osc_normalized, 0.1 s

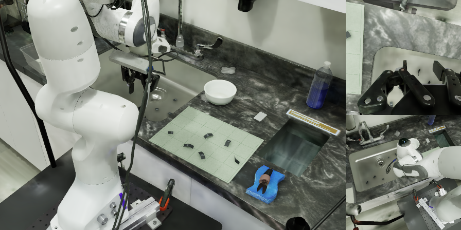R 354 150 71, -13 5 -99, -10 99 7, 55. Camera -439 -544 830, 64 44 -63, 57 -82 1

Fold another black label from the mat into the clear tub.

[-0.039, -0.169, -0.019, -0.010, -0.015, 0.029, -0.24]
